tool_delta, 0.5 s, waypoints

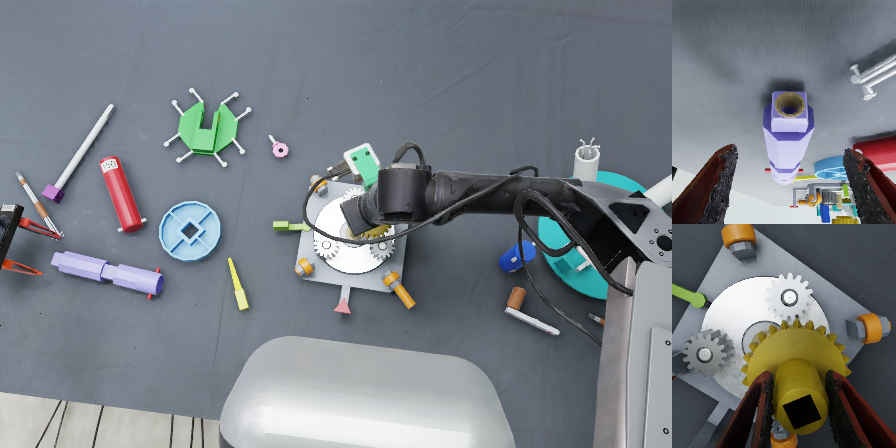R 57 901 267, -10 97 23, 91 0 42, 26. L -472 970 215, 56 82 -14, 24 0 97, 55. Camera 1027, 0 96 26, 100 0 0

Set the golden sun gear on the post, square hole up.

R498478502502501495485 L500500500500500500501
